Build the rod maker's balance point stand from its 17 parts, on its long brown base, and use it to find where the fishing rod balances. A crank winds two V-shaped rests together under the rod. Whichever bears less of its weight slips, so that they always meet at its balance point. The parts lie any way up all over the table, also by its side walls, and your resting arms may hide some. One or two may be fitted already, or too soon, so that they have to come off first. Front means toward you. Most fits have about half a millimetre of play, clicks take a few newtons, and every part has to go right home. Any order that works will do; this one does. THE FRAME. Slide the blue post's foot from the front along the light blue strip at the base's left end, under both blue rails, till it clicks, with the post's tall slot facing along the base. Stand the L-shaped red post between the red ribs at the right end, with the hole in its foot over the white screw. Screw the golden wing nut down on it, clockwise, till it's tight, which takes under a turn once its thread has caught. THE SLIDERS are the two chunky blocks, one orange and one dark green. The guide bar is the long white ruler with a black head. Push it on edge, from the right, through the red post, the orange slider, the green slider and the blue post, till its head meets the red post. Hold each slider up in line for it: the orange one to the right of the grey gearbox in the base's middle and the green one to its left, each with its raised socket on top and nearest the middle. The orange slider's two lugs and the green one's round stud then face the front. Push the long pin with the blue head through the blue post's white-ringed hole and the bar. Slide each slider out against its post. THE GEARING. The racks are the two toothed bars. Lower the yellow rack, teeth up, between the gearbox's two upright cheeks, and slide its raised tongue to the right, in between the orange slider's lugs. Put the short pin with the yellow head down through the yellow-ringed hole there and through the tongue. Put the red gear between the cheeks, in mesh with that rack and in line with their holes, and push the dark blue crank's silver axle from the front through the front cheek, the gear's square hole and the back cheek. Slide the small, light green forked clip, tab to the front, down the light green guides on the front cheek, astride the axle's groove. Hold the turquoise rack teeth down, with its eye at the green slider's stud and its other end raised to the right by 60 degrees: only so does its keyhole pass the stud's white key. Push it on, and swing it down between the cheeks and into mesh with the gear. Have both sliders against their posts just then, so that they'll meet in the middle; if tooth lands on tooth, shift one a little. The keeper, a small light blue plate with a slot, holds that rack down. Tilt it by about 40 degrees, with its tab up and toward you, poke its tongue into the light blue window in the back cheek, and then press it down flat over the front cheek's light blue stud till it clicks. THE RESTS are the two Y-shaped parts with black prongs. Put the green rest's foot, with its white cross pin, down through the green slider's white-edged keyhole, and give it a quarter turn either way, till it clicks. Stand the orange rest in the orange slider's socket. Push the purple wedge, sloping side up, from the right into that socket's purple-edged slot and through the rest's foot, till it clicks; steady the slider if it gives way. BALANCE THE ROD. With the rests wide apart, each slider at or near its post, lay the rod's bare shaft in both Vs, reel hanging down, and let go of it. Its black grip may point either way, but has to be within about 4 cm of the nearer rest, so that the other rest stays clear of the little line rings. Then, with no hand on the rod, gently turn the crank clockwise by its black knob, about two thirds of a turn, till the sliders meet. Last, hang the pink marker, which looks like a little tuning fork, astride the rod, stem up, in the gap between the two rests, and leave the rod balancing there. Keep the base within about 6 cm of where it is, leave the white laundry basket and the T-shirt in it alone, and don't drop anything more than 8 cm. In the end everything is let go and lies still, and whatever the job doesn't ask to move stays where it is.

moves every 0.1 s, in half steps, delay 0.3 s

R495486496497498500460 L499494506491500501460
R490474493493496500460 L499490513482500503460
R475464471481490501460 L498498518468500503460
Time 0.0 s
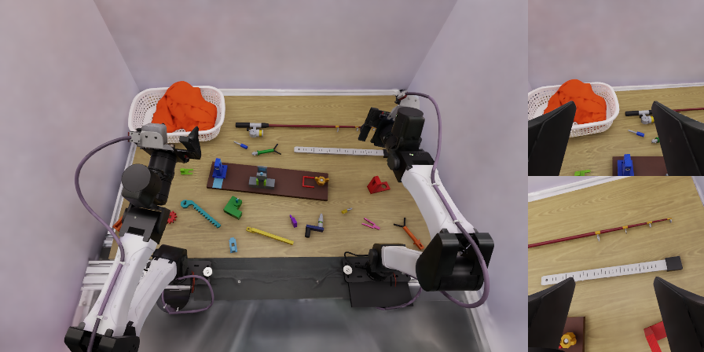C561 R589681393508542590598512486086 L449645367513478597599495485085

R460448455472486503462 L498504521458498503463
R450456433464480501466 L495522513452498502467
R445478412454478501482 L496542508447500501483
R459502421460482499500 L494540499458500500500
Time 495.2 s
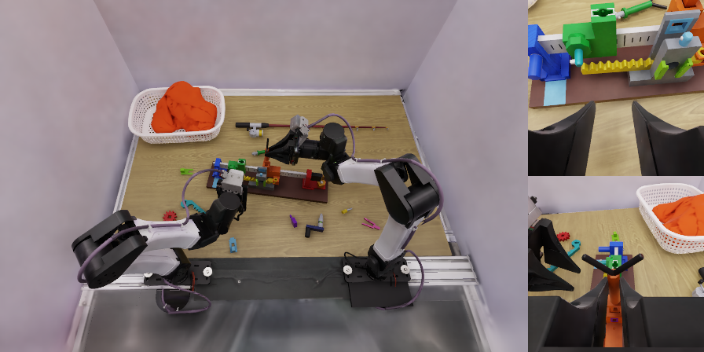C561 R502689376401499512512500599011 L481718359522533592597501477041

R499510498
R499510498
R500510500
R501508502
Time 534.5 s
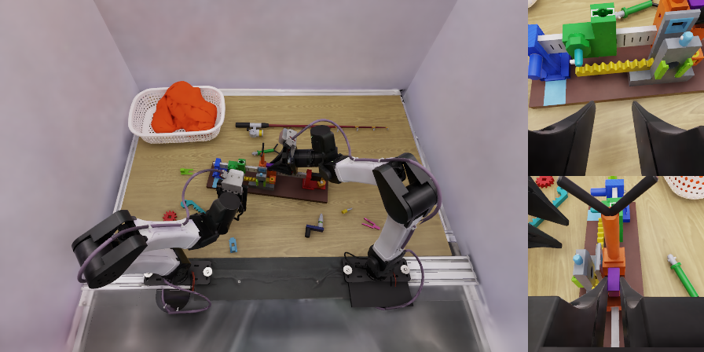C561 R505709375405527514514500599012 L481718359522534592597501477041

R484482499509494506490
R484482499509494506490
R484482499509494506490
R483482497509494506490
R484482499509496506490
R484482499508496504490
R484482499508496504490
R486482498508496504490
R484482499509496506490
R486482498509496506490
R484482499509496506490
R492492499504498502518
R500500500500500500518
R500500500500500500516 L496486508497500502500
R503502500 L493472515495500506500
R503502500 L478454531489502515500
L464440546483504522500
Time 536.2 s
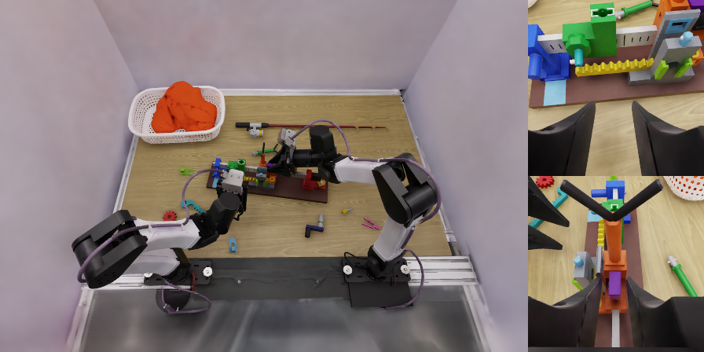C561 R504709375405527513514500599028 L481718359522534592597501477041

L457452543480506527500
R513496501 L446470528473510531500
R522490499 L440484513466516534500
R529486499 L431480510463516531500
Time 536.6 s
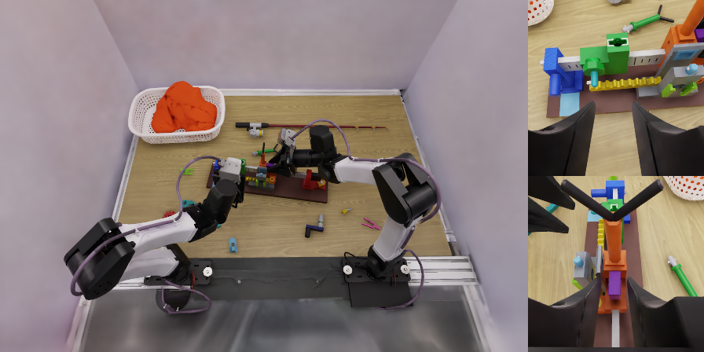C561 R504709375405527513514500599028 L476708367516537591598504481041

R540478498499502498500 L427466501464518526500
R548468495 L429462489465520520500
R557460497 L428464478463522517500
R548468495 L450478474469520512500
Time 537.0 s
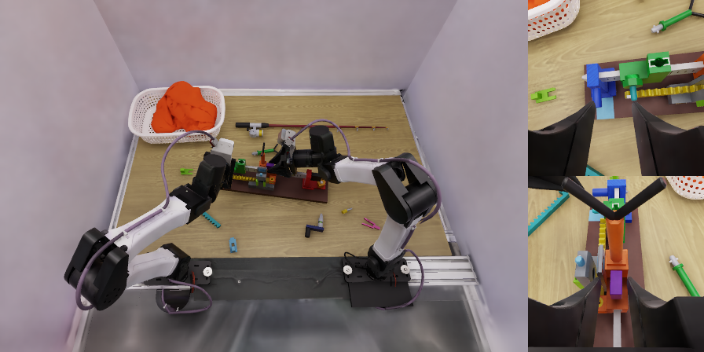C561 R505709374405527512513502599028 L465703372512552585597513479041

R546482482499502488500 L457474464470522506500
R545494470497502478500 L458472454470522502500
R549494462496504471500 L447458449470522499500
R544492476500506476500 L458460461479516498500
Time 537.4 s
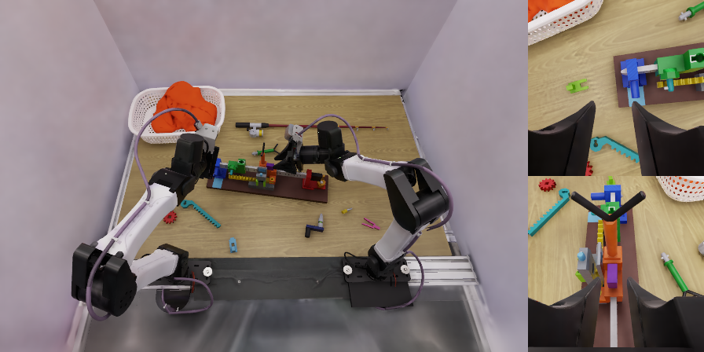C561 R510703375405527514515500599028 L454697371511563577595515474041

R542504473501506470500 L470460448481518494500
R540520467501506463500 L475464437479520491500
R538526461499506461500 L471458435479518488500
R544526451503502456500 L474458440484516487500
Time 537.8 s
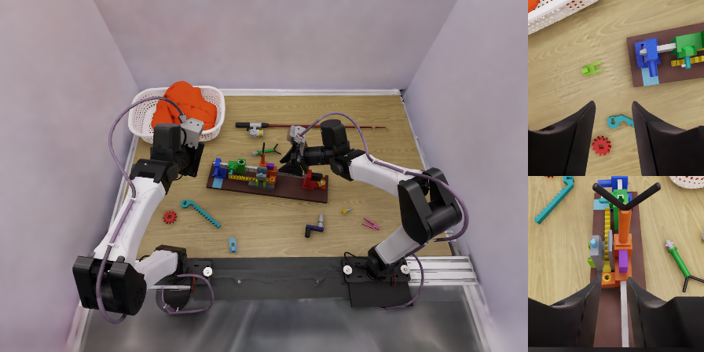C561 R514701371408537515516499599028 L445692367513571569595512470041

R553528447504502450500 L490470441488518486500
R563534443508500445500 L507486451489518488500
R569536441507498441500 L512490465493514490500
R577538443509494440500 L518488480498512494500
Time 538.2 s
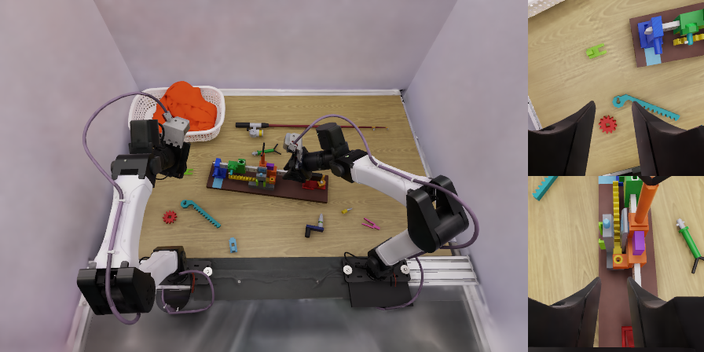C561 R518705364416553514515497599028 L438686361518576563594505467041

R584540445509492440500 L514486488501510494500
R589536446510490439500 L511486492502508496500
R592532447511488440500 L510484493502508496500
R594530450511486440500 L508486494503506498500
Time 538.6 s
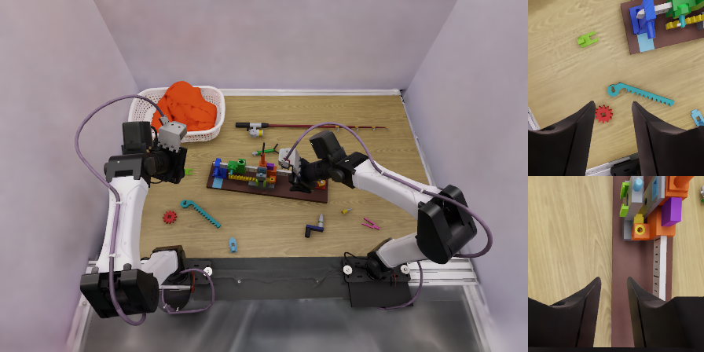C561 R524710355432572513509491599028 L438687357521578559593501465041

R600528454511484440500 L505490497
R604530456510482439500 L503496498
R606532456509480440500
R610532458509478440500
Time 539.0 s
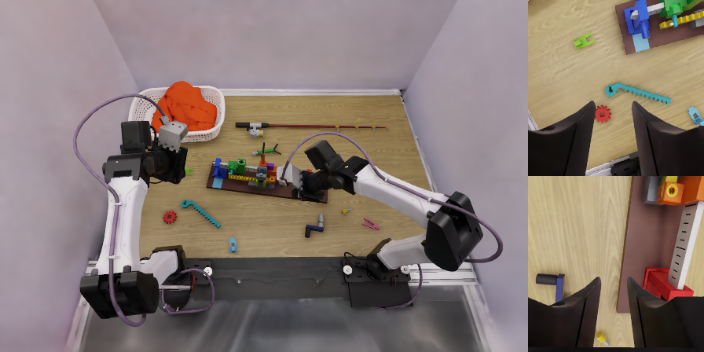C561 R533712348450586514499483599028 L440685356525576560592501461041

R614534460509476440500
R618534465509476440500
R616532469509474440500
R594524477505480452500
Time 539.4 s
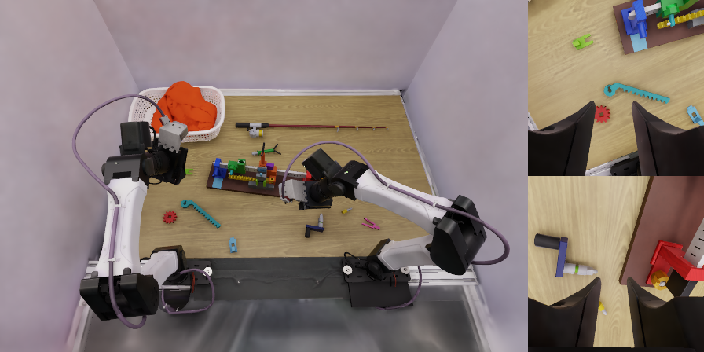C561 R543715343470594515484480597028 L440685356525576560592500461041

R586526483504482458500
R580526488503486463500
R577530487503486466500
R572526488501488470500
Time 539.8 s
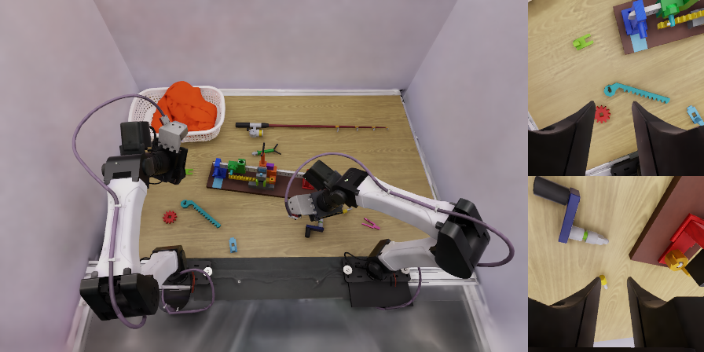C561 R553718341487598517470480593028 L440685356525576560592500461041

R562520490501490474500
R554518493500494480500
R550520494500496483500
R548522495500498486500
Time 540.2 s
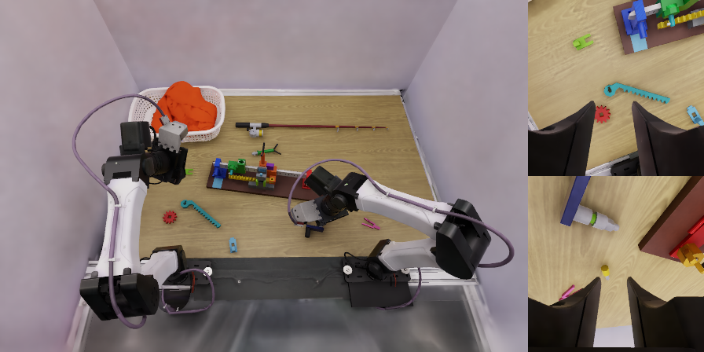C561 R558721340495598518463482591028 L440685356525576560592500461041

R546522499501500487500
R544520500501500487500
R540516501502500489500
R535512497500500490500
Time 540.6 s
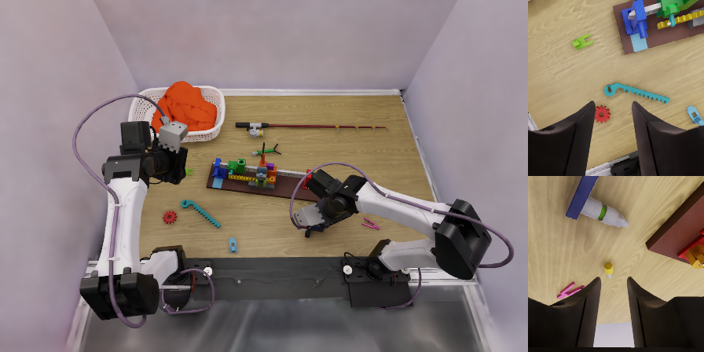C561 R561723340499598517459484590028 L440685356525576559592500461041

R534510496500502490500
R534508496500502490500
R534508496500502490500
R534508493499502491500
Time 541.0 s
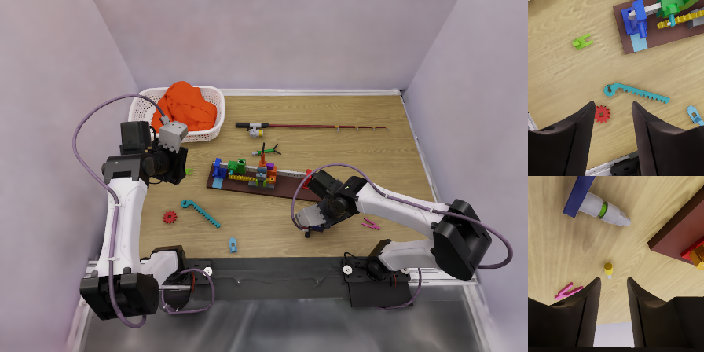C561 R562724341499598518458483589028 L440685356525576559592500461041

R530506494499502491500
R519502496498502494500
R511502495
R508502494
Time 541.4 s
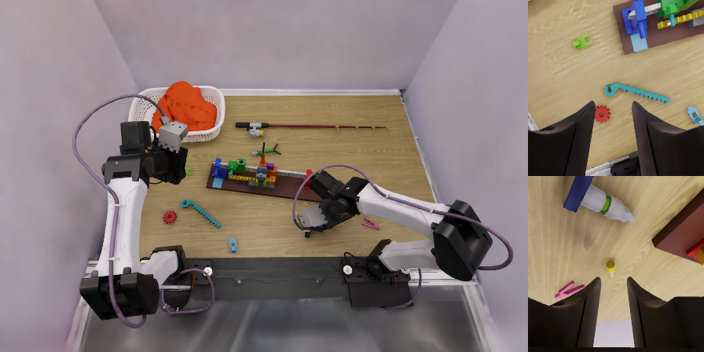C561 R565725341502598519458484589028 L440685356525577559592500461041

R505502494
R504502495
R502502496
hold
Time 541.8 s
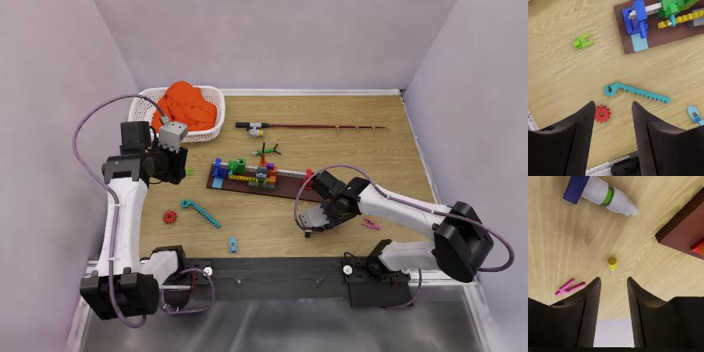C561 R566725341503598519458484589028 L440685356525577559592500461041

hold
hold
R505516507
R510528510500498500500
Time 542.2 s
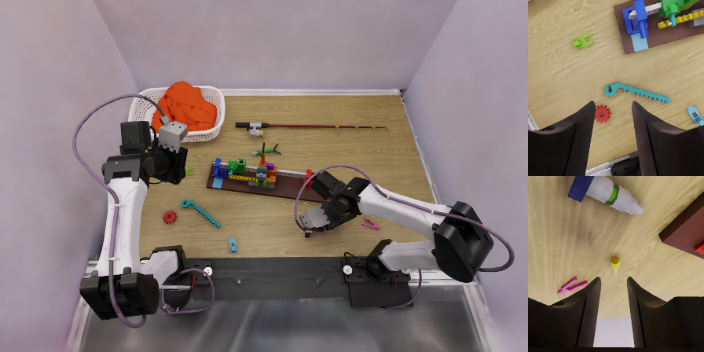C561 R566725340504598518458486590028 L440685356525577559592501461041

R508528511
R502526516503496505500
R493520522506496508500
R493520522506496508500
R492518520505496507500
R488514518503496508500
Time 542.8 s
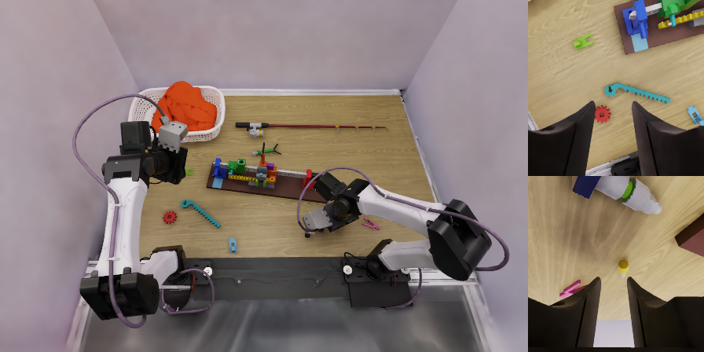C561 R570730340506599516459488590028 L440685356525576560592501461041

R487514516503496508500
R489516515503498508500
R490516514503498508500
R489512513503498508500
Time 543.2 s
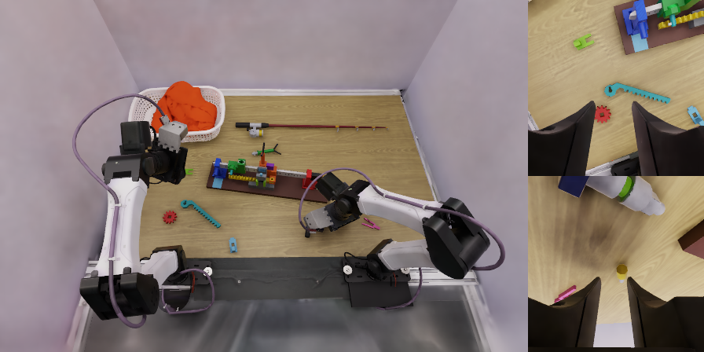C561 R571732342506598516458488590028 L440685356525576560592501461041

R486506512503498508500
R484504509503496508500
R483502507503496508500
R485502506503498508500
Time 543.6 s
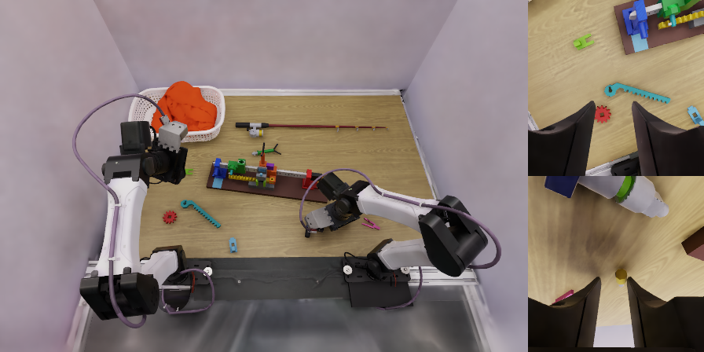C561 R572734342507598517458488590028 L440685356525576560592501461041

R485502506502498506500
R486502505502498506500
R491502504
R494500502
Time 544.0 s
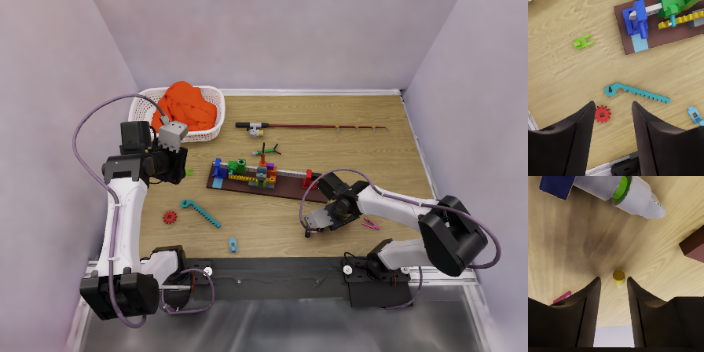C561 R571734343506598518458486590028 L440685356525576560592501461041

hold
hold
hold
hold
